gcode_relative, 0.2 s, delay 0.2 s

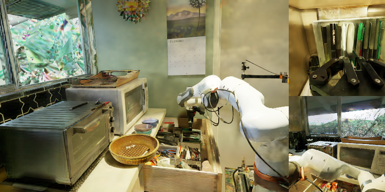R 389 -693 133, 2 -3 -100, -6 100 -3, 15. Camera 190 756 741, 36 -90 -22, -93 -36 -5

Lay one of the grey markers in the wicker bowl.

G91 G1 X11.4 Y31.2 Z21.7 A-0.7 B-0.5 C4.5 S0.0
